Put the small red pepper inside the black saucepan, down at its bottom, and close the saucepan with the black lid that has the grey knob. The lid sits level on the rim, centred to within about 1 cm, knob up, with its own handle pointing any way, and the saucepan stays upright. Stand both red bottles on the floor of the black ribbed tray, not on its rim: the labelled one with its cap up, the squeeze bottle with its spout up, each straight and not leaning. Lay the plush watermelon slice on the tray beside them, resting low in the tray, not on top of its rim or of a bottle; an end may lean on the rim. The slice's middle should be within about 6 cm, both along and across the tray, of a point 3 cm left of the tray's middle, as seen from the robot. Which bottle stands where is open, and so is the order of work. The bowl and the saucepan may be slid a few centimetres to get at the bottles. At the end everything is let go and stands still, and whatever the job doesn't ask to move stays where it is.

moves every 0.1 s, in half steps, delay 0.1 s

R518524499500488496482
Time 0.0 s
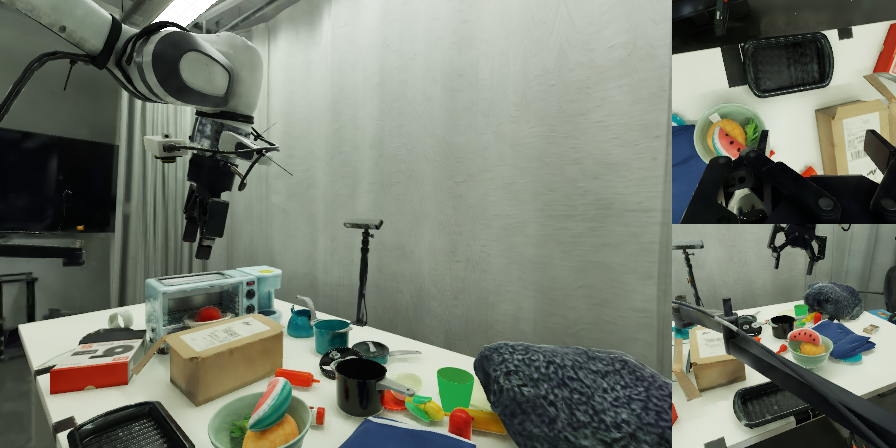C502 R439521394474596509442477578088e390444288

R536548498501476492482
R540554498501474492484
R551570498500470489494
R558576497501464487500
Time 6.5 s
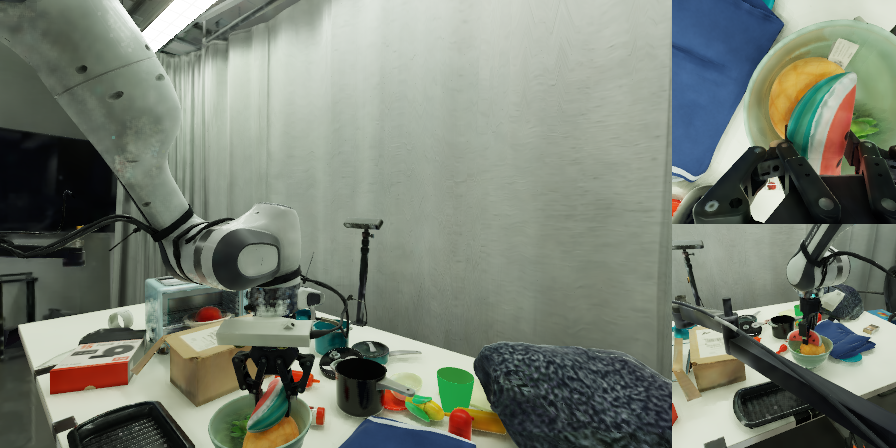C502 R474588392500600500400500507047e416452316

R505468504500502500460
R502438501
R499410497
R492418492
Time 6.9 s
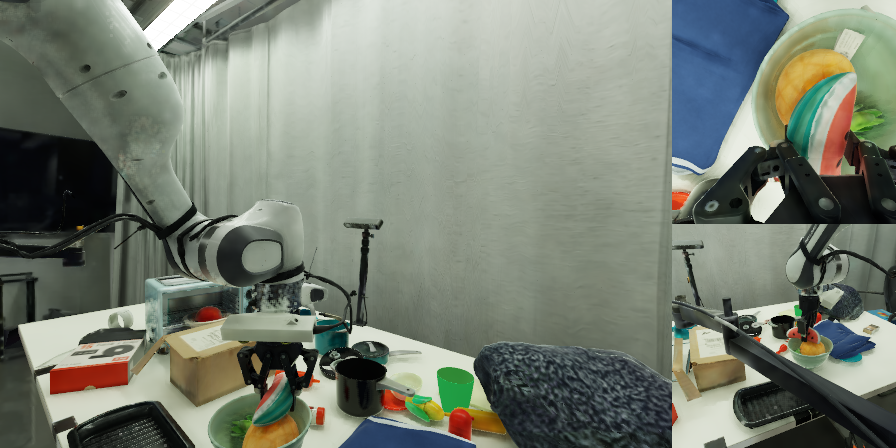C502 R476585394501600502400501509047e415452316

R489436486
R484460482
R482478481494500504490
R484486482494500504490
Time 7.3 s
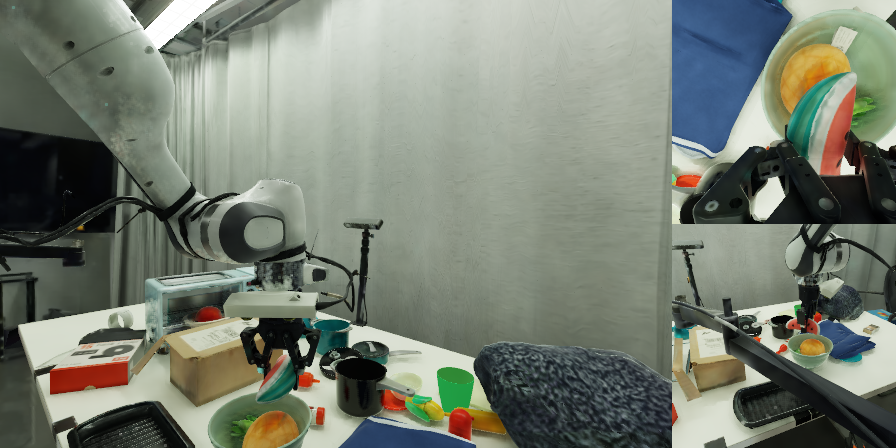C502 R477577395502600502400502509047e413450313

R483488484496498505490
R488486488
R491486491
R493490495
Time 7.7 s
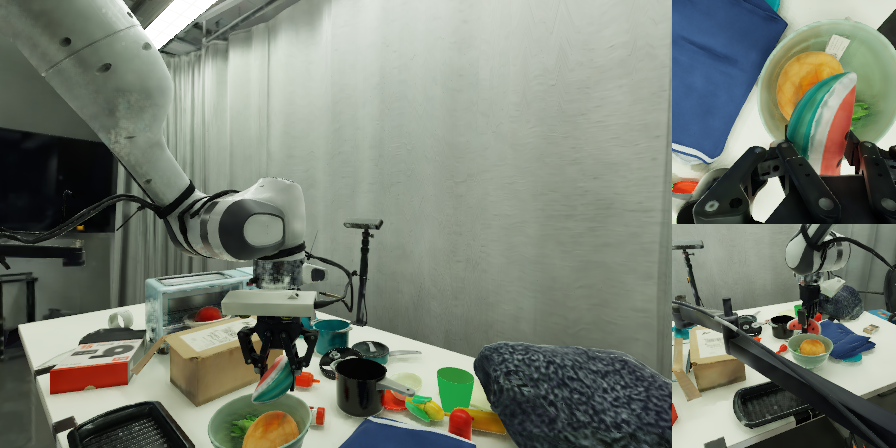C502 R476576393500600500400500509047e412450313

R495496498
R496502498
R496504498
R497504501
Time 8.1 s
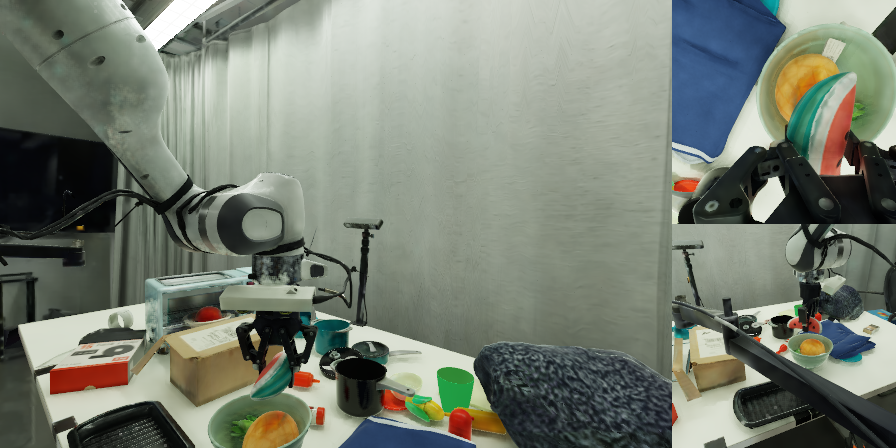C502 R475575392500600500400500509047e412450312

hold
hold
hold
hold
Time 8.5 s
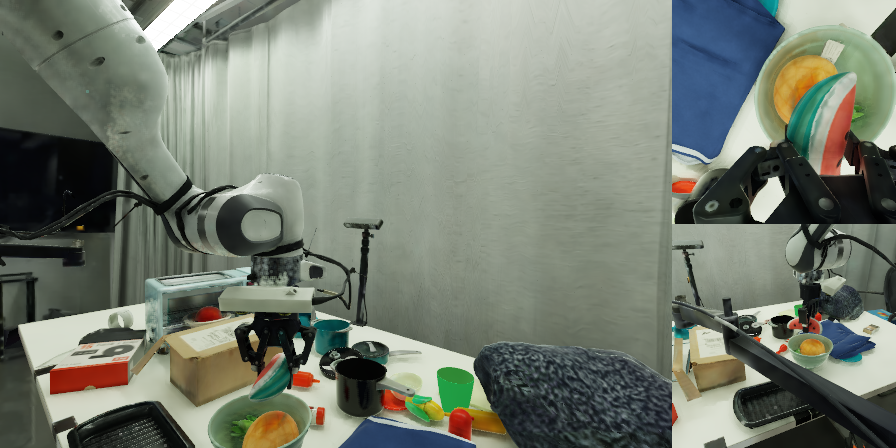C502 R475576392500600499400500508047e412450312

hold
hold
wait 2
R471496507
R442492507
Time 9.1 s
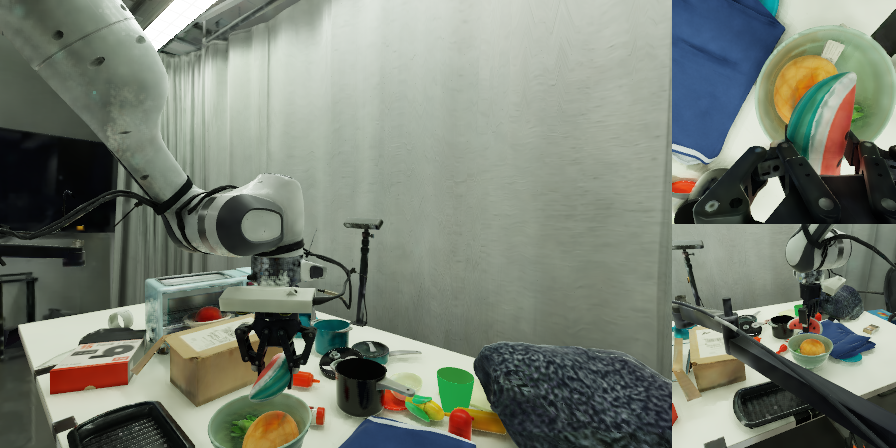C502 R475576392500600500400500508047e411449312

R424490508
R410498506501500498490
R404506506
R400516504
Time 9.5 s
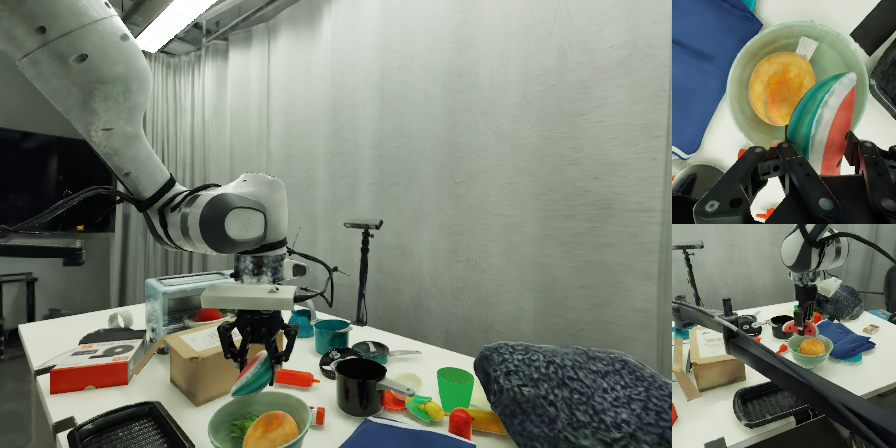C502 R465575394499600500400499505047e408448310

R425516502502504496490
R427520503
R426524504502504496490
R416528507
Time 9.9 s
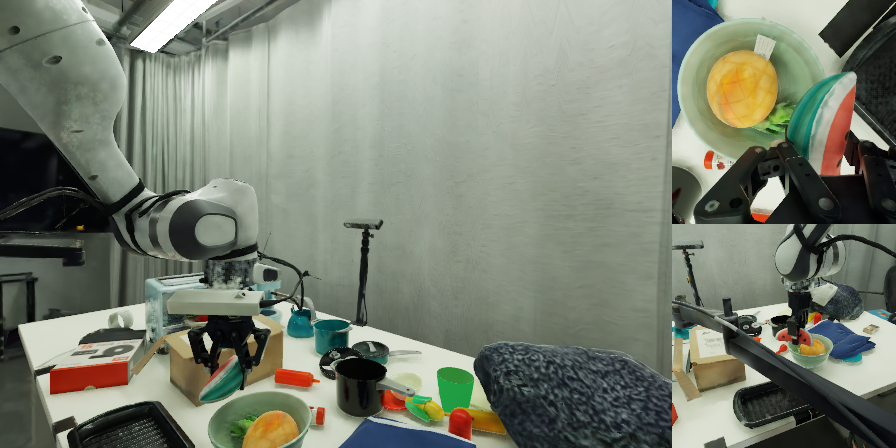C502 R453578395499600499400499503046e405447309

R431522507
R430524506501504498490
R427526507
R416530507502504496490
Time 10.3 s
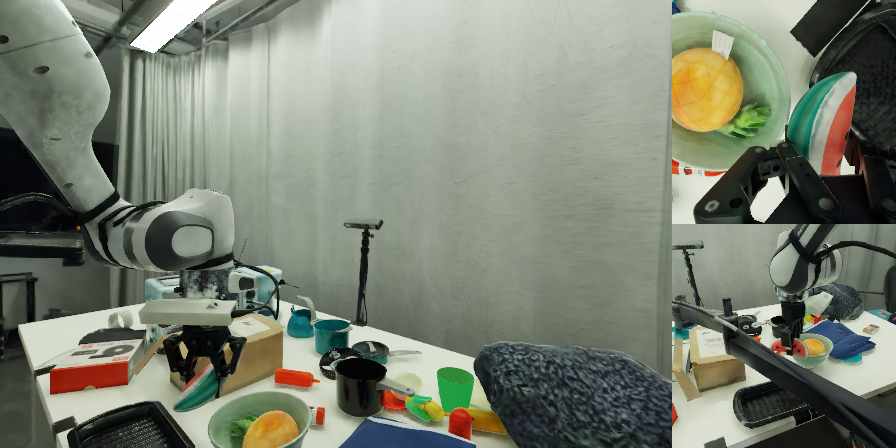C502 R442582395499600499400499502046e403447309

R431524507
R429528508
R429532508502502496490
R422540509
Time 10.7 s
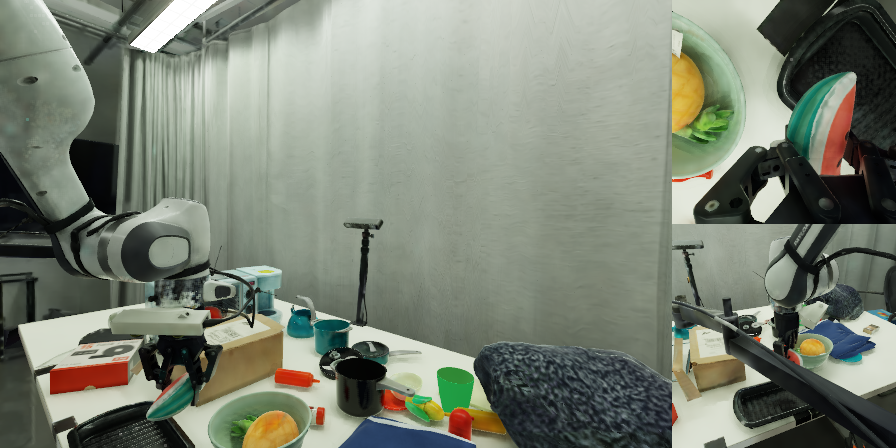C502 R431586396499600499400499501046e401447310

R437534509
R436542511
R435548513501502498490
R429554512
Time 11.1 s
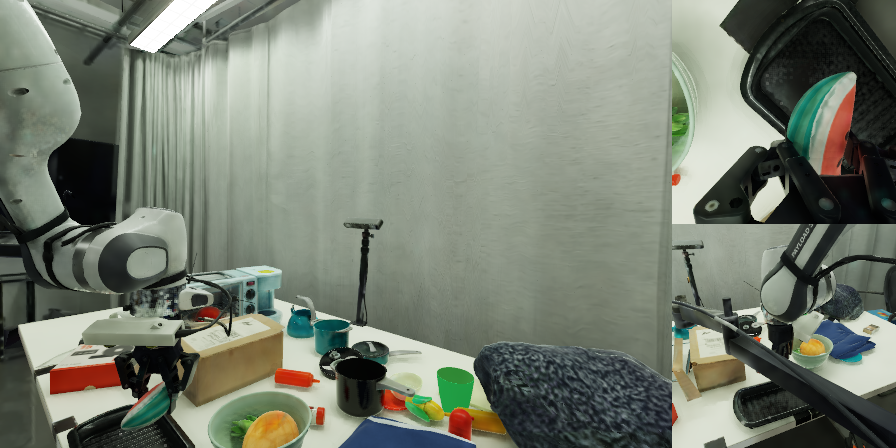C502 R421590396499600500400499501046e400448311

R445546511
R453548512
R462546512500502496490
R467546511
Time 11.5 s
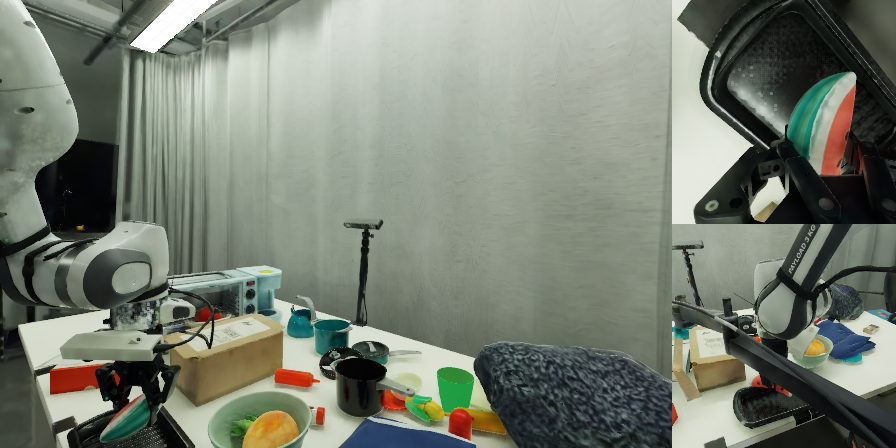C502 R413596397498600500400498500046e401449315

R467546511
R474536510
R483534510
R491530509
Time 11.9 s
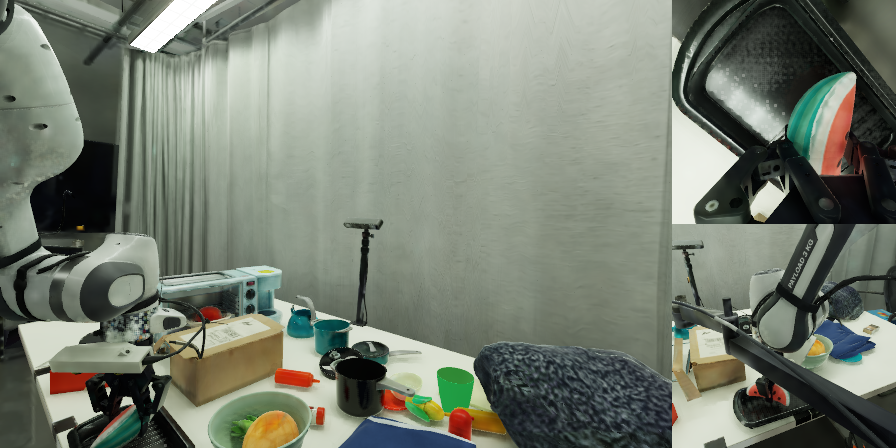C502 R409601397499600500400499499046e402451320

R496530509
R496530509
R498532510
R498532510
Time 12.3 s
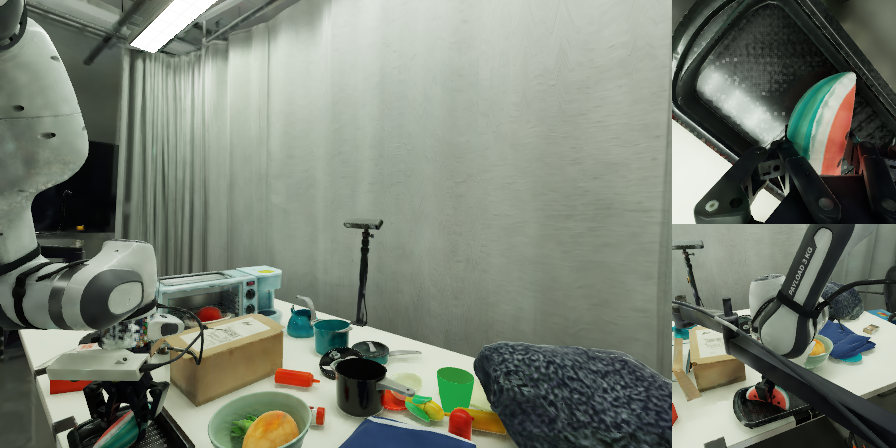C502 R408604397499600500400499499046e403452322

R498528510
R498522510
R498516510
R498512510
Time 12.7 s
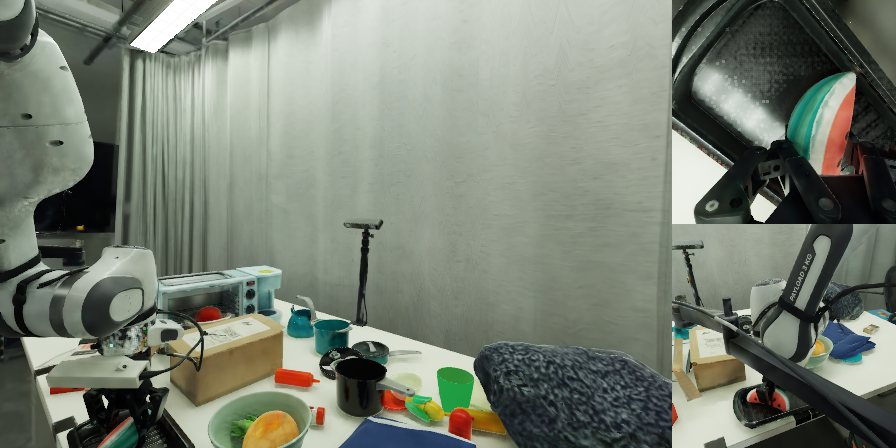C502 R408606397499600500400499500046e404453324

R499510513
R498510510
R499508508
R500506504
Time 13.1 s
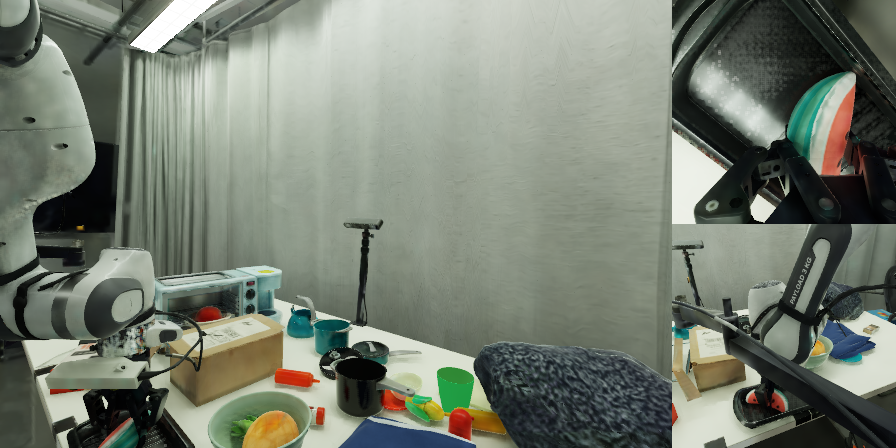C502 R408607398500600500400500500046e403453325

R501504503
hold
hold
hold
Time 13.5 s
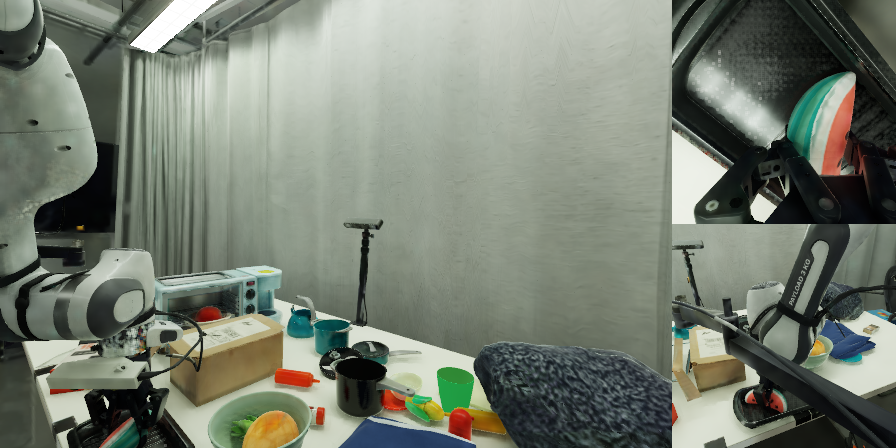C502 R408608399500600500400500501046e404454326

hold
R501500498500498500518
R501500498500498500518
R501500498500498500518
R501498498500498500512
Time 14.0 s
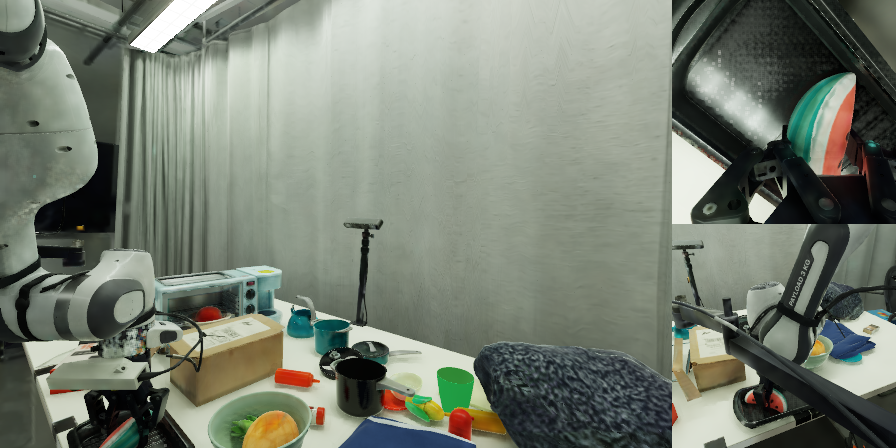C502 R408608399500600500400500501056e404454326

R502466501
R502434501
R532402501
R560378494501500498500
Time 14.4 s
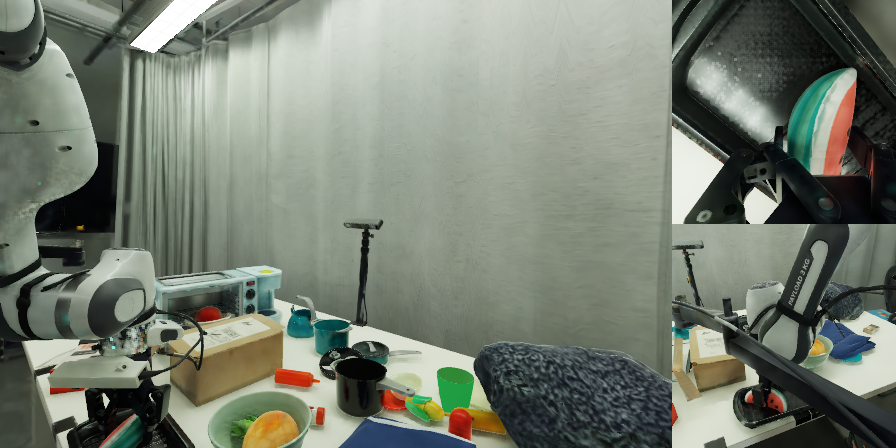C502 R408606400500600501400500501064e403453325

R584386489
R590404485
R587426481
R563450482
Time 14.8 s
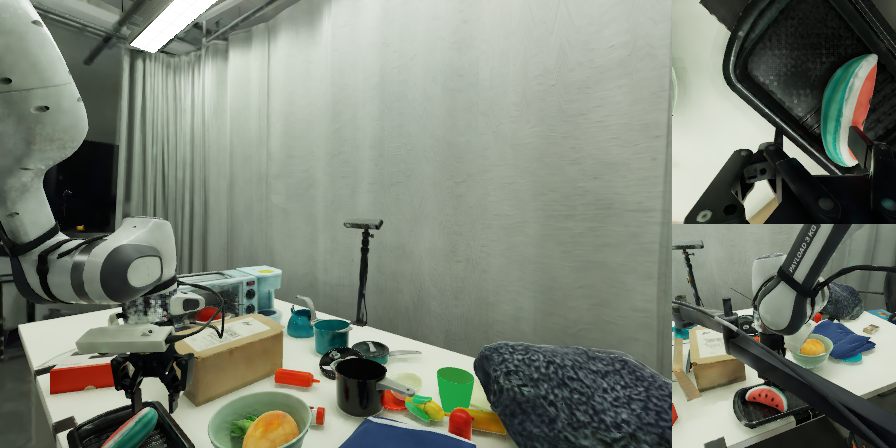C502 R420593401503600503400503502064e401449315

R561460485497498503500
R564462489
R574458491
R561462490497498503500
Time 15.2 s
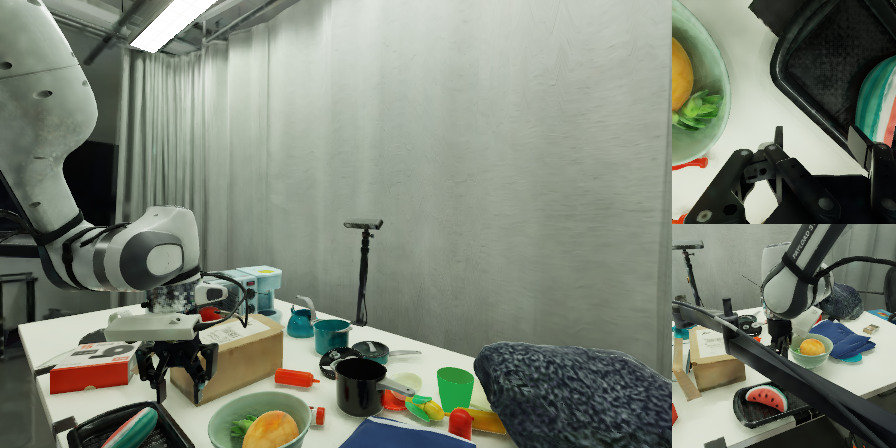C502 R432588401504600503400504503064e402448313

R565462492
R567464492
R575464494498498504500
R562470494
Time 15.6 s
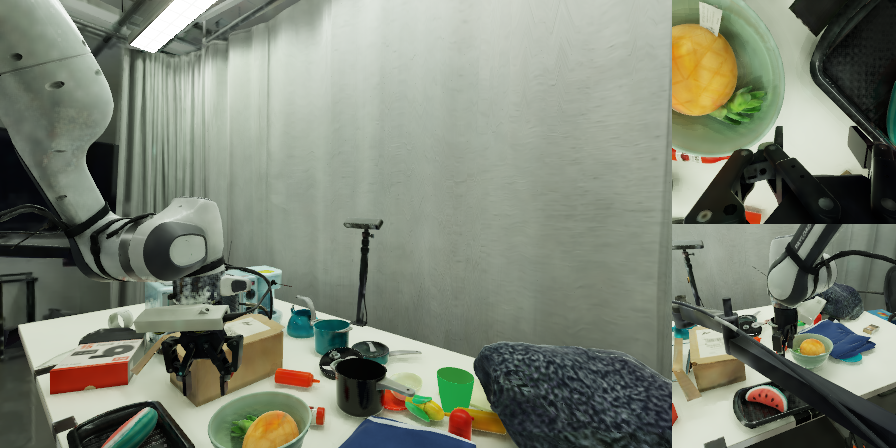C502 R444584401505600503400505503064e404448312

R565474496
R566476499498498505500
R576476501498498505500
R561480501498496505500
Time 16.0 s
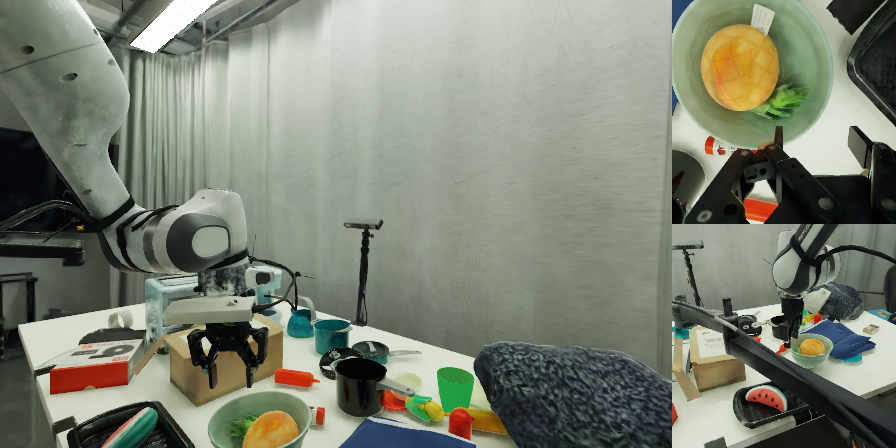C502 R456581401507600504400506504064e407449312

R565482500498496505500
R569482502498496505500
R577480503498498505500
R562484503498498505500
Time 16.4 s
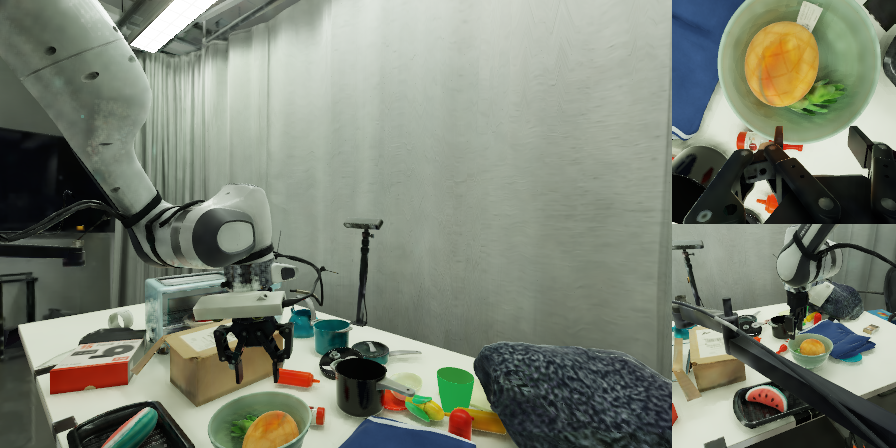C502 R467579401508600504400507505064e410450313

R566484503498496505500
R568484504498496505500
R579482504498496505500
R564484504499496506500
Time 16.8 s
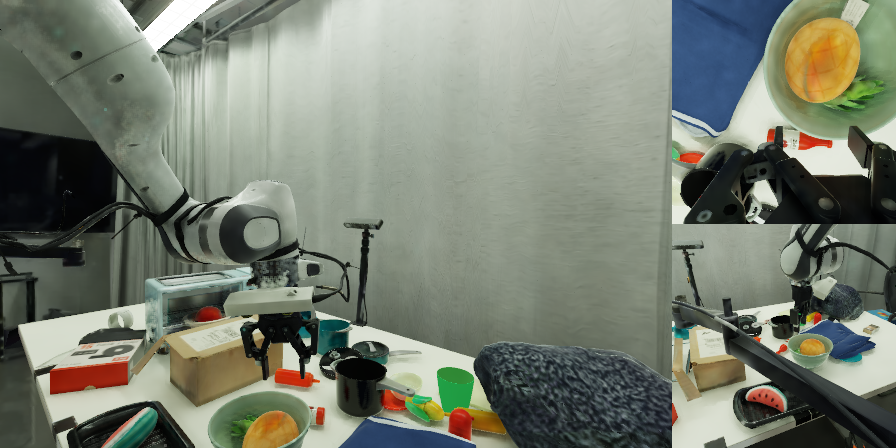C502 R479577401509600505401509506064e414451316

R567486506499496506500
R569488507499496506500
R577486508499496506500
R560488509499496508500
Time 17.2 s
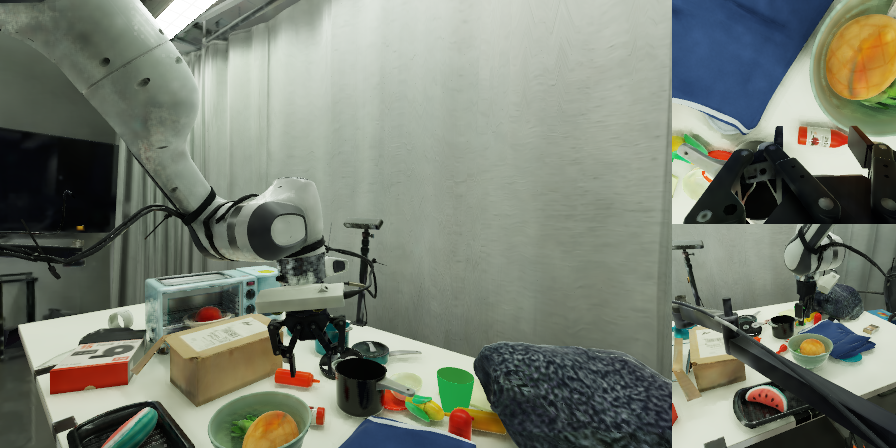C502 R492575401510599505401510506064e419454318

R564488509500496509500
R567488512500496509500
R578488512501498507500
R562490512501498507500
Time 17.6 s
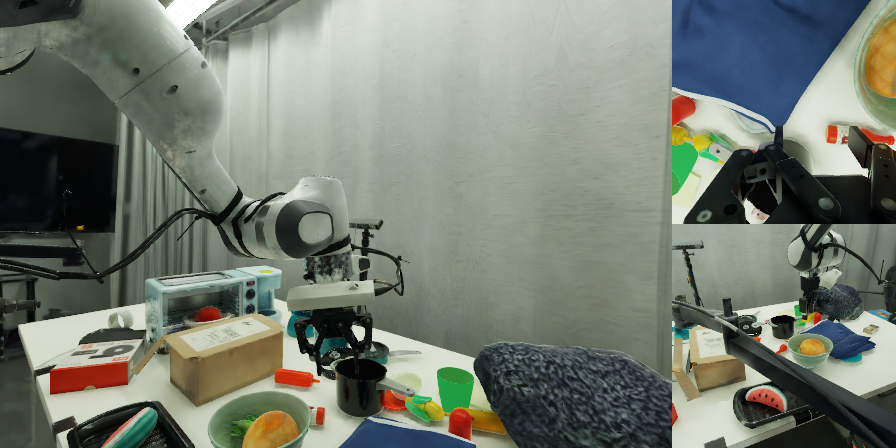C502 R504574401511599504401511506064e424457320

R564492513502498510500
R566492514502496510500
R577490514503496508500
R562492514503496508500
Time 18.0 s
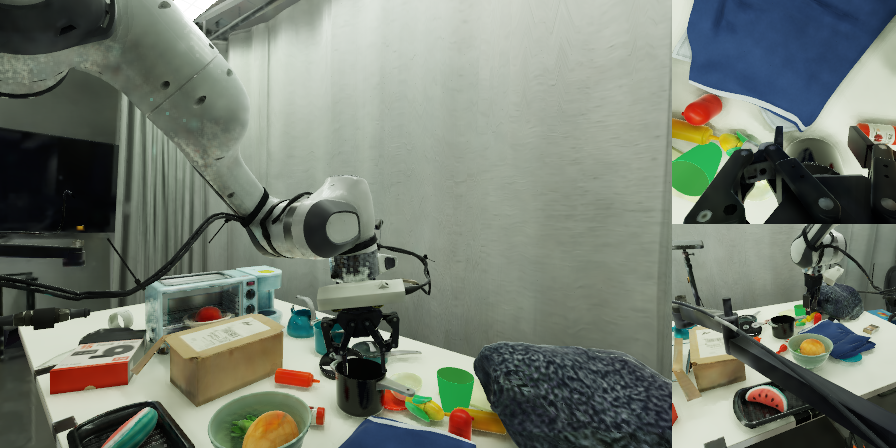C502 R516574402512599504401512507064e429461323

R565494516503496508500
R567496516502496510500
R578496517503496508500
R563496517505496509500
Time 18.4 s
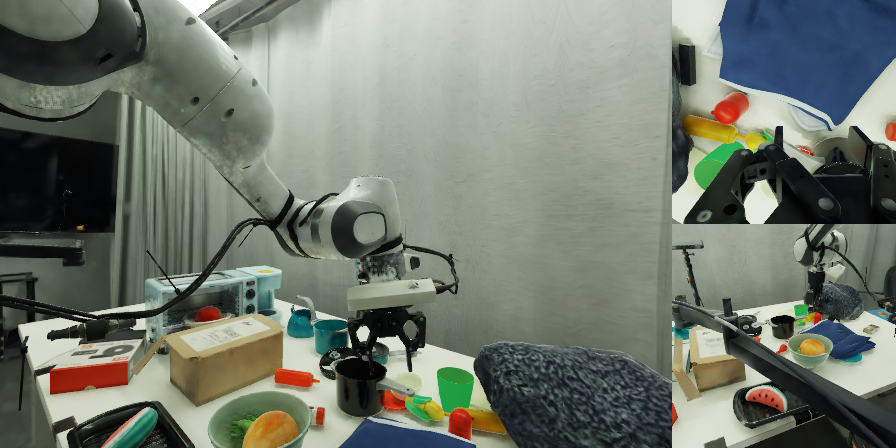C502 R528574402513599504401513508064e435466326

R566500518505496509500
R571502518505496509500
R579502519505496509500
R564502519505496509500
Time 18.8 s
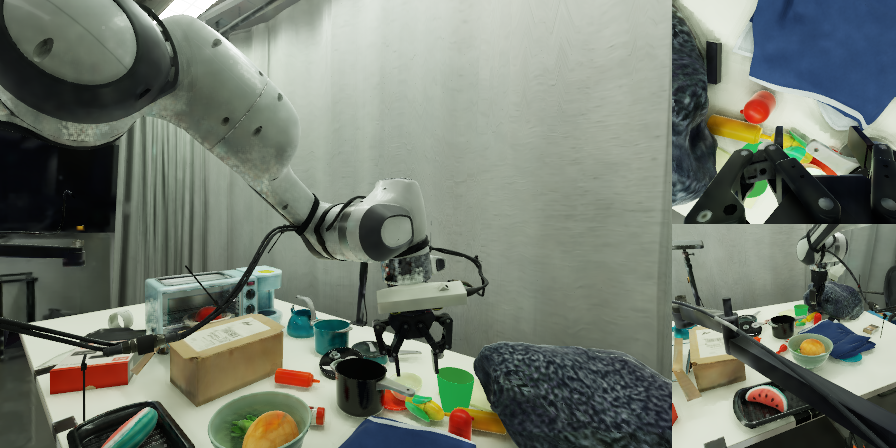C502 R540575402514599505401514508064e441473328

R565510520505496509500
R569518522505496509500
R572520521505496509500
R563518521505496509500
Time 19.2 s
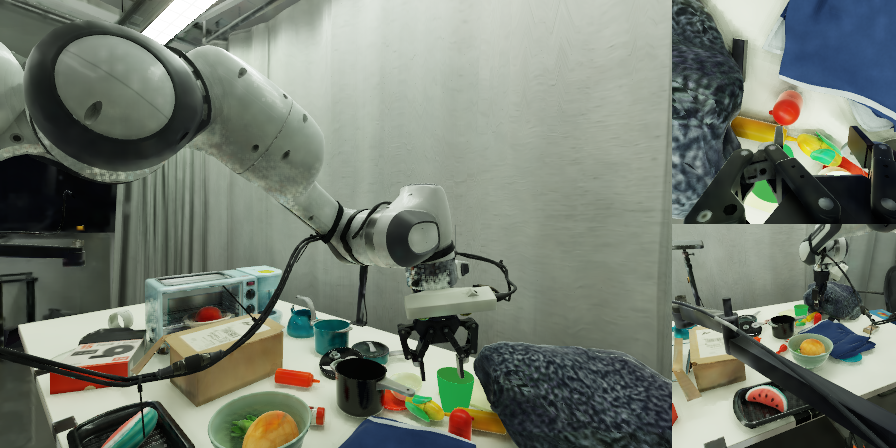C502 R551577402514599504401514509064e448482330

R544528519508494508500
R526532520508494508500
R511532520508494508500
R505526519508494508500
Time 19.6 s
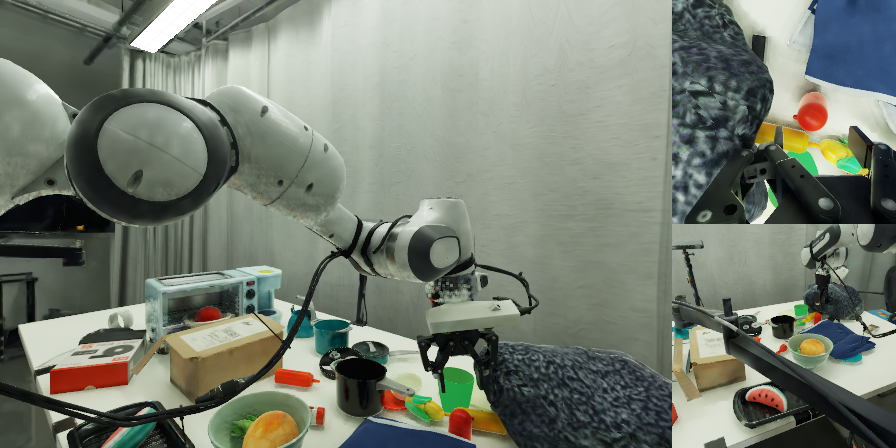C502 R559583402515599504401514509064e454492332

R503518519508494508500
R502510516508496508500
R502508516508496508500
R501506513508496508500
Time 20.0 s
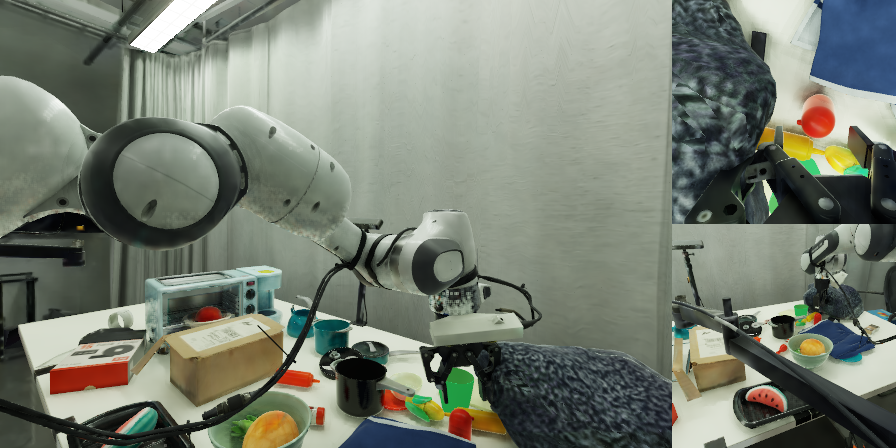C502 R561588403514599504401514509064e455496333

R499506513508496508500
R497508512508496508500
R494502513508496508500
R493496512508494508500
